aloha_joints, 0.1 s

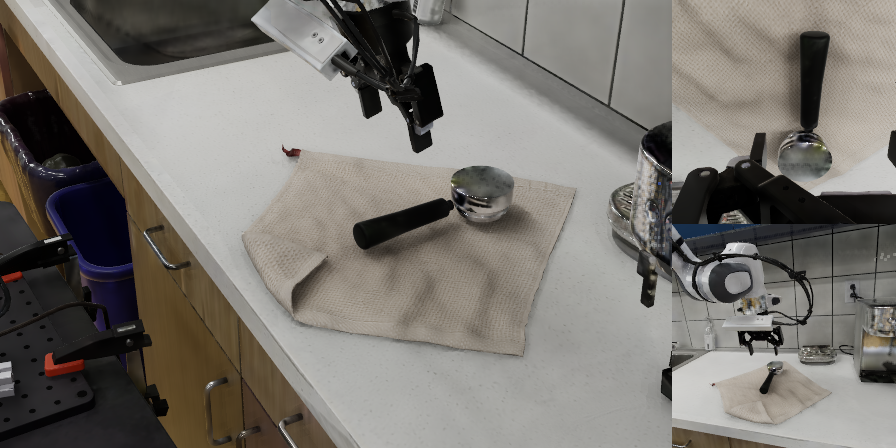R joints 19 0 -37 -142 10 155 -30, 510 -152 330, 24 1 -97, -2 100 1, 88. Camera -75 -1007 858, 43 73 -53, 86 -51 0
[0.336, 0.004, -0.640, -2.470, 0.182, 2.699, -0.524, 1.00]

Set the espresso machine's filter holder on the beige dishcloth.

done
